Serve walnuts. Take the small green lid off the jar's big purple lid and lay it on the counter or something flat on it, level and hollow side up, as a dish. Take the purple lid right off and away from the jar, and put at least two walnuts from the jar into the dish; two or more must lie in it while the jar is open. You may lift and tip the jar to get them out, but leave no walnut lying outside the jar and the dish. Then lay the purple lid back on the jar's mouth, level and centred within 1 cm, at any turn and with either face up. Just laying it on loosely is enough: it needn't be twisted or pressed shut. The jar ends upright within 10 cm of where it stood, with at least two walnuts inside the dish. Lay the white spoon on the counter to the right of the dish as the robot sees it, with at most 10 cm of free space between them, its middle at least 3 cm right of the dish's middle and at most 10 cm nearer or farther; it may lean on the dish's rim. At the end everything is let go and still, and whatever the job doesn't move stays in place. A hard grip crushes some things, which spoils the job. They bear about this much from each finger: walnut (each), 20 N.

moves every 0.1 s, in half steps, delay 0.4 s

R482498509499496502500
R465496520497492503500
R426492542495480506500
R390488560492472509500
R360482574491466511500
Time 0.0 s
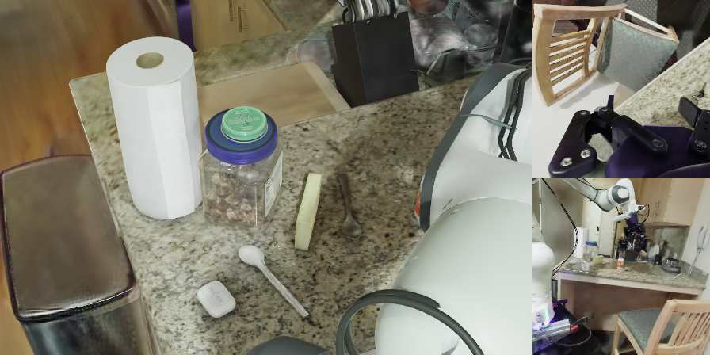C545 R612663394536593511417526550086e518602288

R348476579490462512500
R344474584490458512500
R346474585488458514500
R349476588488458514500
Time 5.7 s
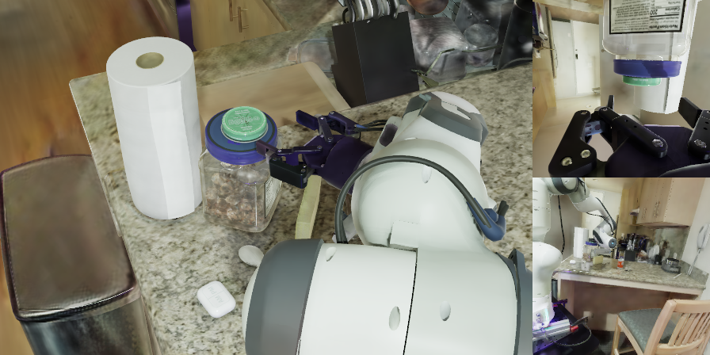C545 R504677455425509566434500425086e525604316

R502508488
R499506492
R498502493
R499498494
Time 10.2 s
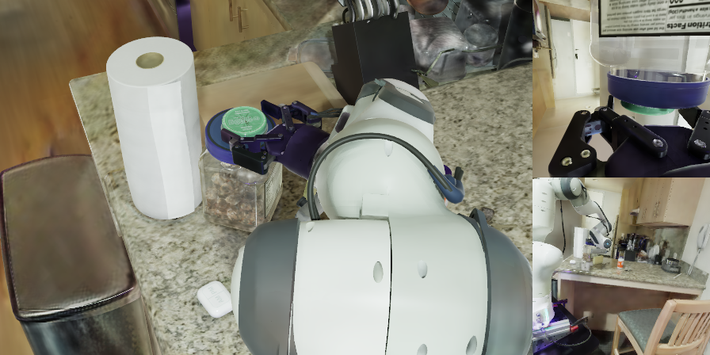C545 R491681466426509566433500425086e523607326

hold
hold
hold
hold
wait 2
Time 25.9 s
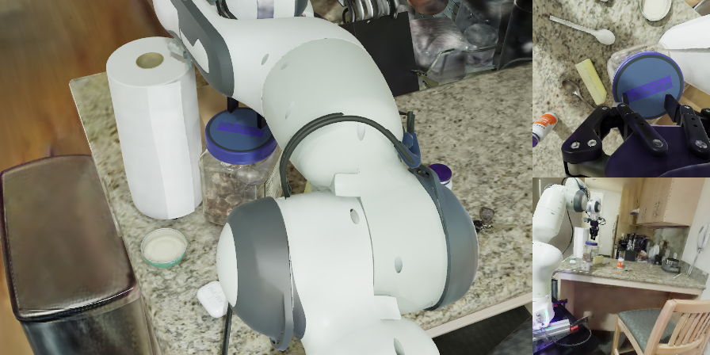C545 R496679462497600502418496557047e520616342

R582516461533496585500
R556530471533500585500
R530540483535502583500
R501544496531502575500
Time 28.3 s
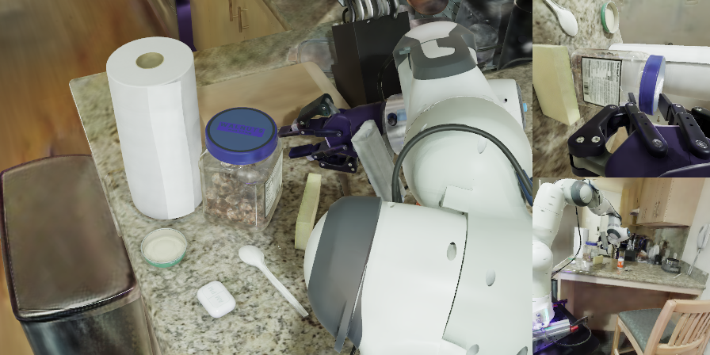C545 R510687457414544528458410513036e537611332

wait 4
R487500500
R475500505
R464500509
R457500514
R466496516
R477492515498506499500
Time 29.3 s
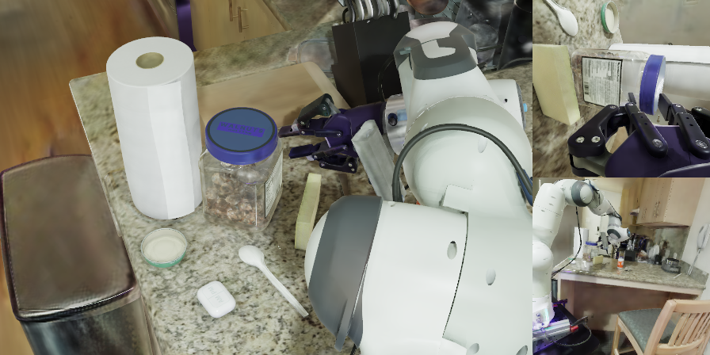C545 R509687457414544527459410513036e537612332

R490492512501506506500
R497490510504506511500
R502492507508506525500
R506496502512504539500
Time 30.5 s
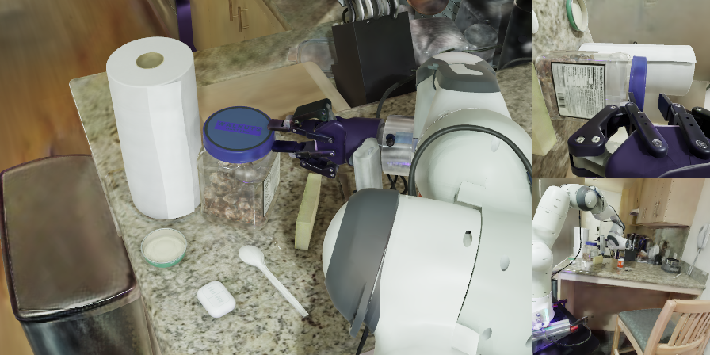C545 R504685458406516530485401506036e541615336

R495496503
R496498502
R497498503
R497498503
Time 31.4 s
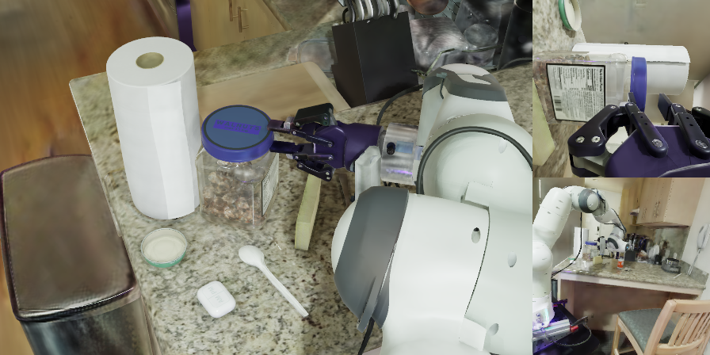C545 R503685458405510530491400504036e543617338

hold
hold
hold
R506504499498500493500
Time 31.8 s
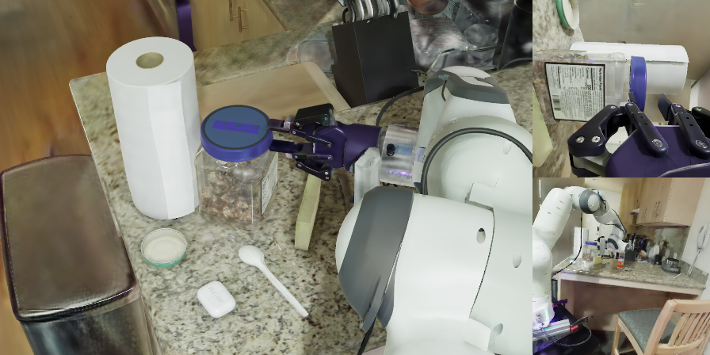C545 R503685459405508531493400503036e544617338

R511508499496498486500
R514510499491498474500
R517512498488498461500
R513508500484500453500
R507502498483500449500
R503500497482500453500
R503500497485502459500
R500502500487502471500
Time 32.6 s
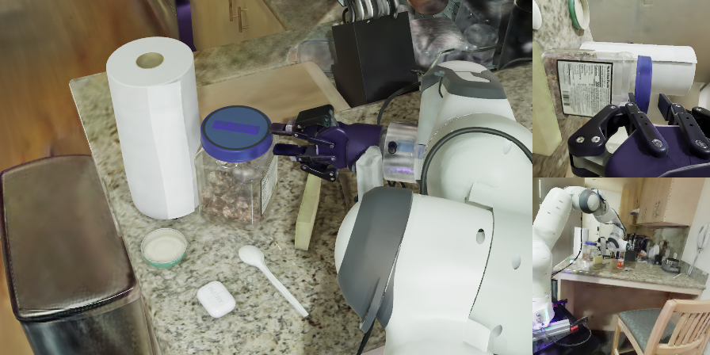C545 R505687459406517530484401504036e543616338

R495504503490504478500
R493506505492502485500
R492506506493502489500
R495502506495502491500
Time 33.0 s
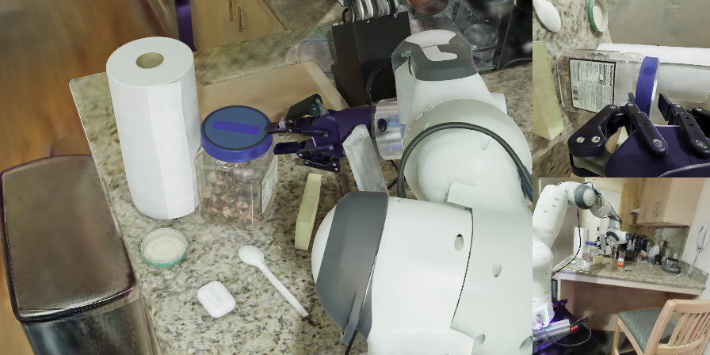C545 R504687459411536527465407509036e538613334

R498498506494504492500
R499496504494504492500
R499492504494502492500
R500490503494502492500
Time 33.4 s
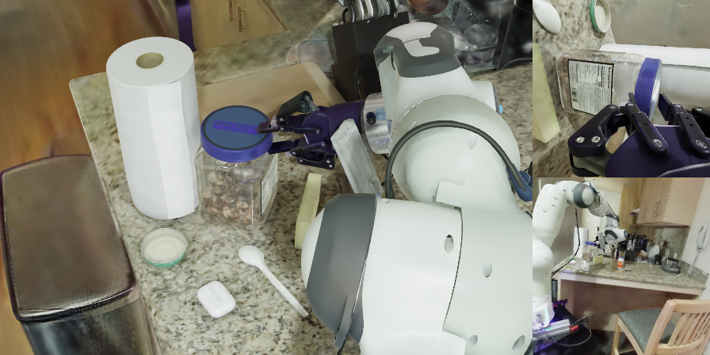C545 R501687459412540527461408510036e536613334

R502488504495502493500
R503490503496502492500
R506490502496502492500
R506490502496502492500
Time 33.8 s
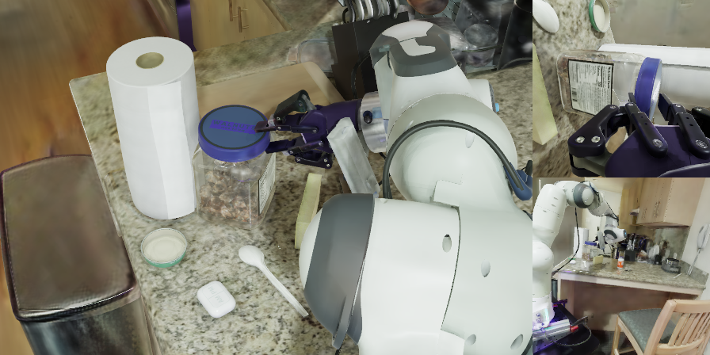C545 R500687460412540527461408511036e536613334

R506490502496502492500
R507492501496502492500
R507492501496502492500
R507492501495502493500
R503496500497502495500
hold
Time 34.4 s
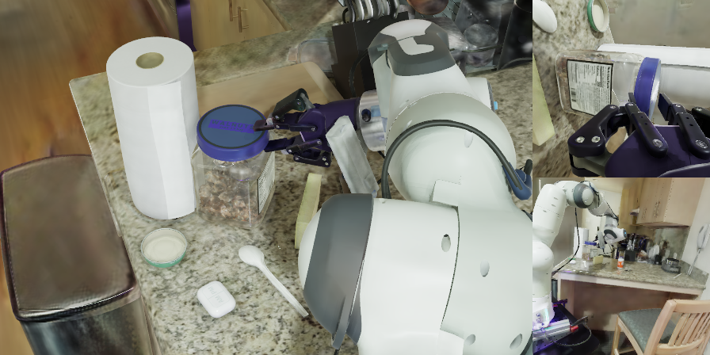C545 R500687460412540526461409511036e536612334

R501506498
R501508498
R501508498
R501506498
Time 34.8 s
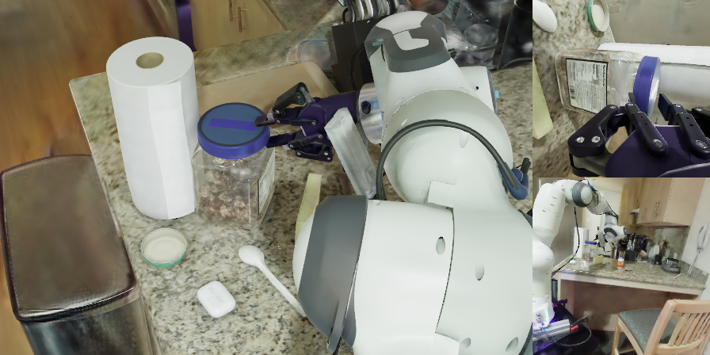C545 R500685460414543527458410513036e535612333

R500506497
R498506499
R498506499
hold
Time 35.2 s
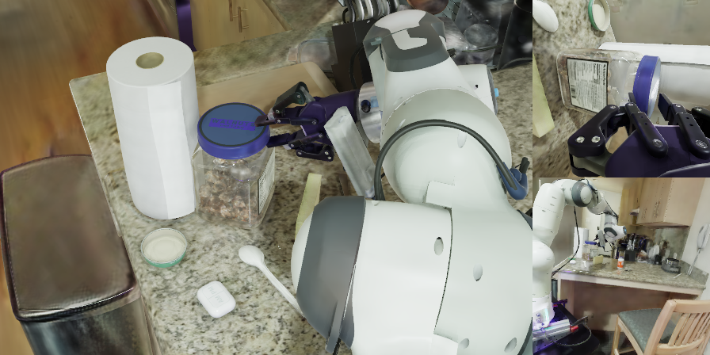C545 R501685460414544527458410513036e534612333

hold
hold
hold
hold
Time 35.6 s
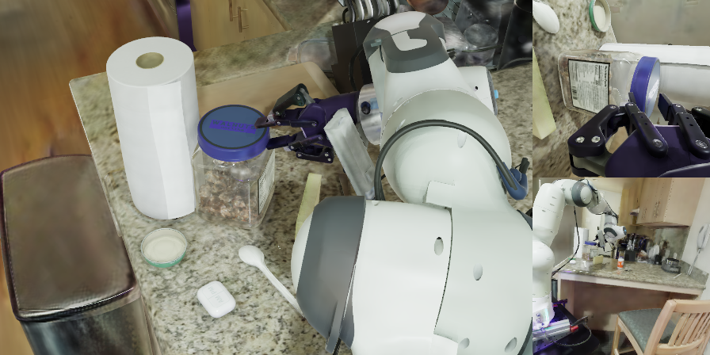C545 R501685460414544527458410513036e534612333

R500496503
R502494501
R502492504
R502490507
R503490513
R504490517
R503490521
R505492522
R505494522
R503496521
R504498517
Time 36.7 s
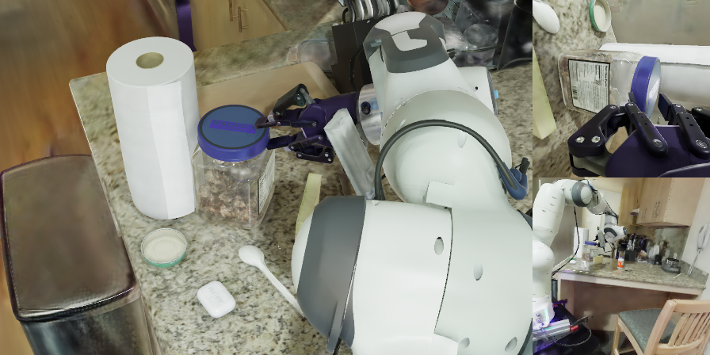C545 R501685460414544527458410513036e535612333

R508498512
R509504505
R511508496
R508510491
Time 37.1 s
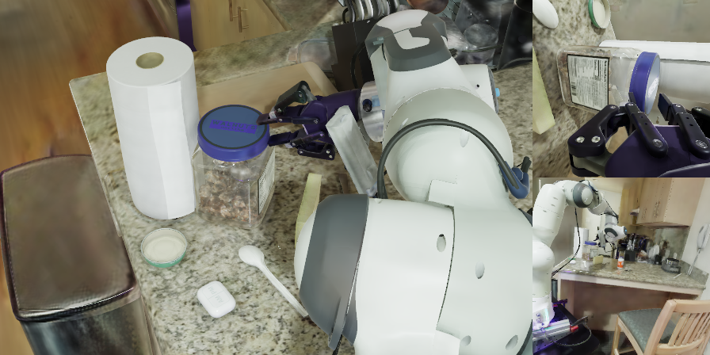C545 R501685462414544527458410513036e535612334

R504510485
R499508486
R495504488
R492500491
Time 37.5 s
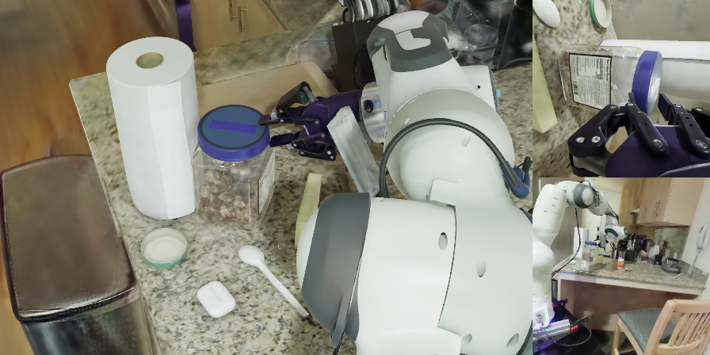C545 R502686462414544527458410513036e536613335

R492496494
R491496495
R490494497
R493494496
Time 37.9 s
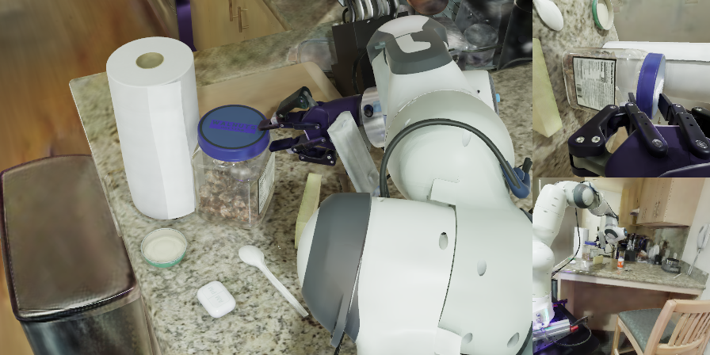C545 R502688461414544527458410514036e536613335

R493494496
R495494496
R495494496
R495494496
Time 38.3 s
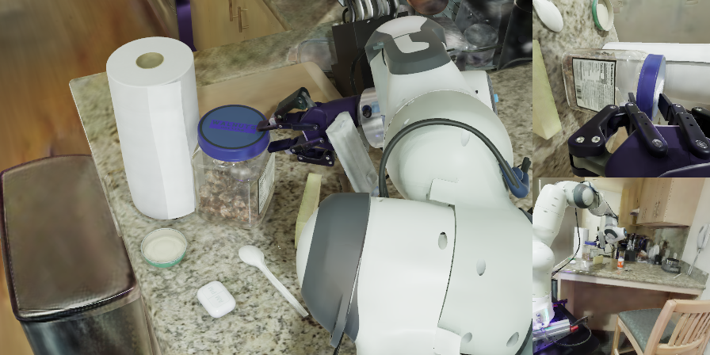C545 R501688461414544526458410514036e535613335

R495494496
R495494496
R498496496
R498496496
R500496497
R501496498
hold
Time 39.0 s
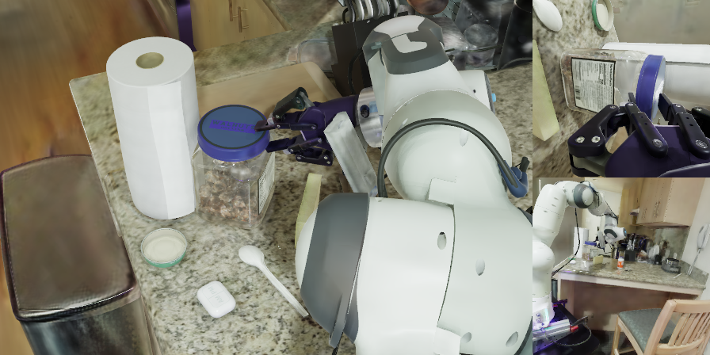C545 R500688461414544526458410513036e535613335

hold
hold
hold
R499500502
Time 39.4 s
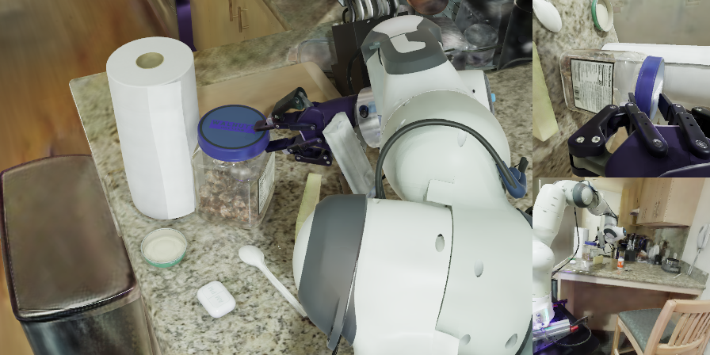C545 R500687460414544527458410513036e535612334

R496498502
R493498502
R493498502
R495500503
R496500502
R496500502
R496500502
R496500502
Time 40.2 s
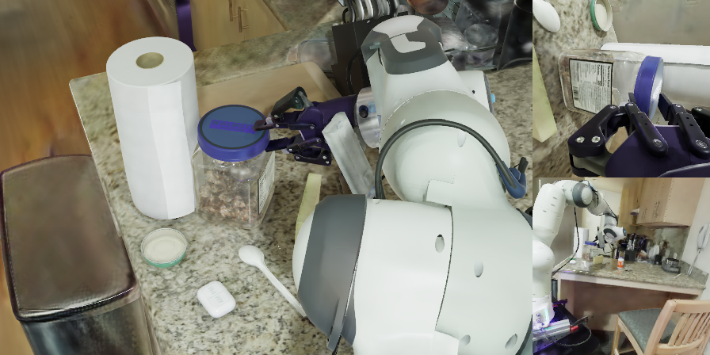C545 R500687460414544527458410513036e535612334

hold
hold
hold
R499498502
R499496502
R499494502
R499492502
R499492502
R499492502
R499492502
R499492502
R499492502
R502492501
R502494501
R502494501
R502496501
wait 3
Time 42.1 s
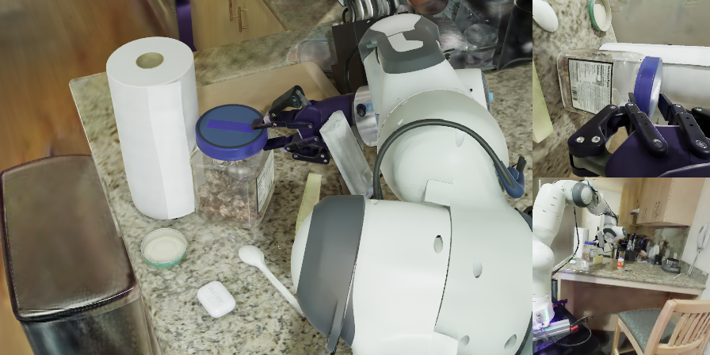C545 R499686461414544527458410513036e534612334

hold
R501504498
R501504498
R501504498
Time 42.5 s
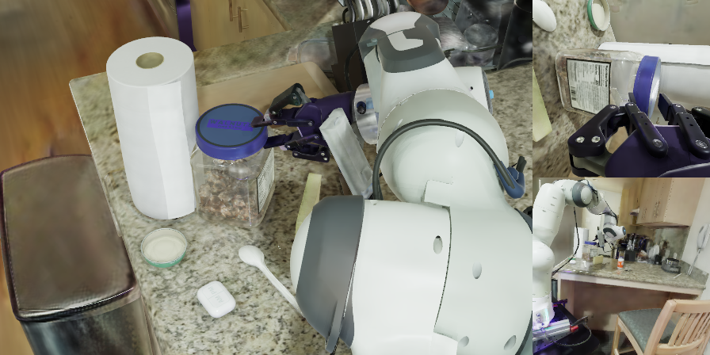C545 R499686461414544527458410513036e534612333

R501504498
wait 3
R498502499499500504500
R500502500502500507500
R500502500503500513500
R503500500506500518500
R503500500509500523500
R506500499511500525500
R506502499512500526500
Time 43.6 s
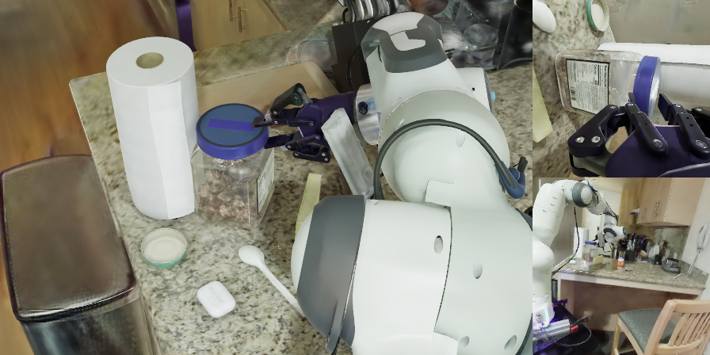C545 R499685461414543527459410514036e535612334

R504502498512500526500
R504500498515500526500
R504500498515500526500
R501500498514500524500
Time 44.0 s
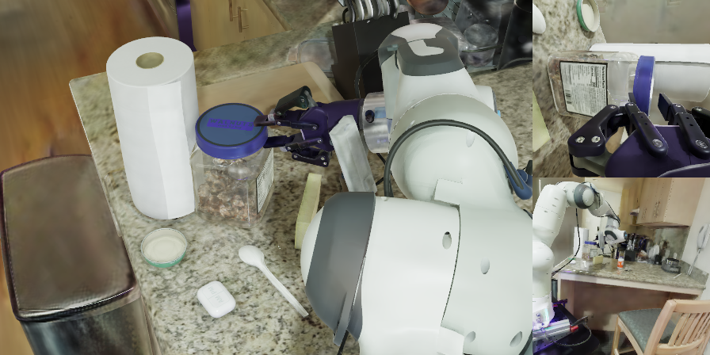C545 R500685461410533528469406512036e537613335

R501500498512500520500
R500500500510500516500
R497500500510500513500
R497500500508502509500
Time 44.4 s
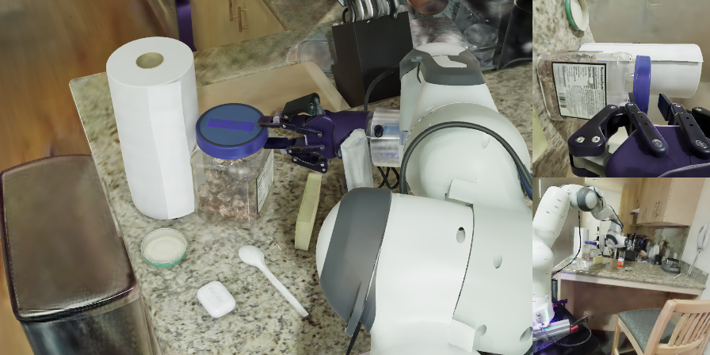C545 R500685460406520529482402508036e540615338

R496500502508502506500
R497500500506502502500
R496498499506500502500
R496498499
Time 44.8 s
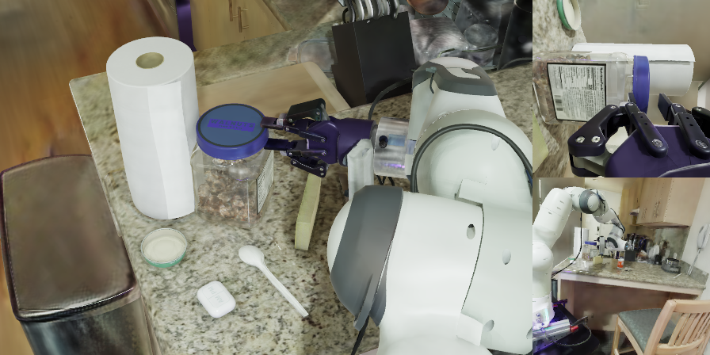C545 R501685460405511529490401506036e542617339

hold
hold
hold
hold
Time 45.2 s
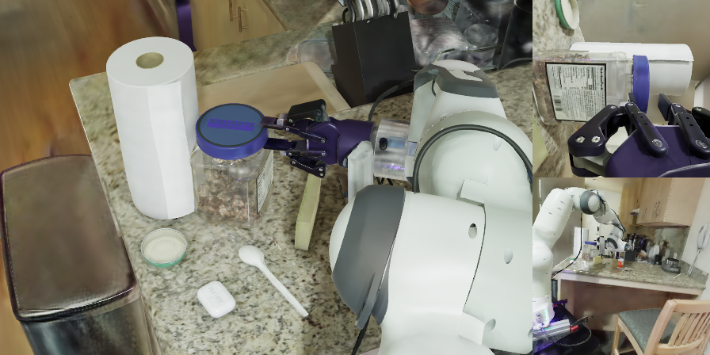C545 R501685461405510529491400505036e543618340

hold
hold
hold
hold
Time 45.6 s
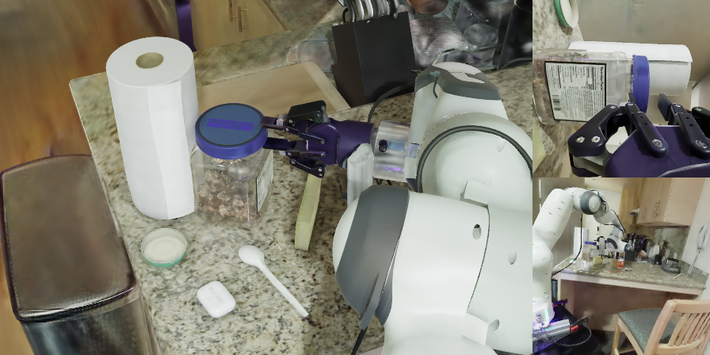C545 R501685460405508530492400503036e543618340

hold
R500502500500500500463
R500502500500500500463
R500502500500500500467
R502500501500500500477
R502500501500500500478
R502500501500500500479
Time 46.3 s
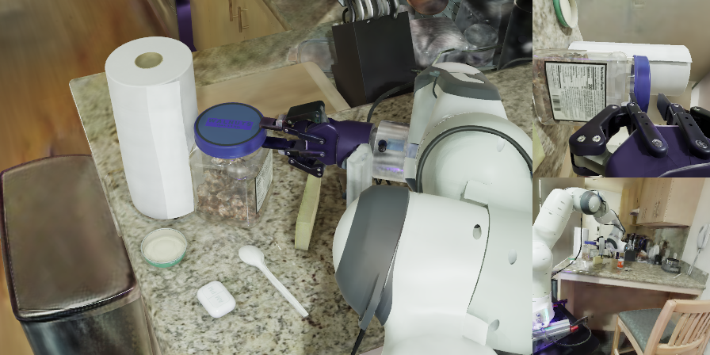C545 R500685460405508529492400503028e543618340

R502500501500500500479
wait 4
R511498499500498500490
R523498498500496500490
R534498494500492500490
R545496493501490498490
R550494493500488497490
R553494492500486497490
R546490494500488500490
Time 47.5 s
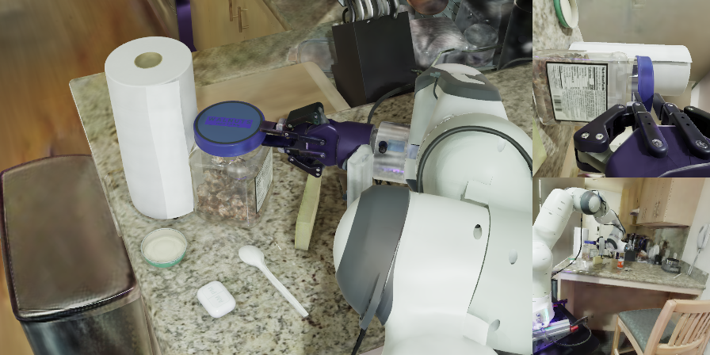C545 R501685460405508529493400503021e544618340

R538486495497488503490
R527490499496492502490
R518496500496494499490
R513502500494494498490
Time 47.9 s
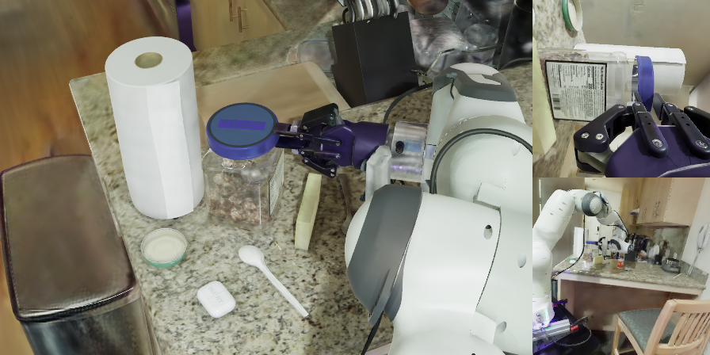C545 R507685459404508526492400501021e546620341

R511502499494496498490
R511502499494496498490
R511504499494496498490
R510502498495496496490
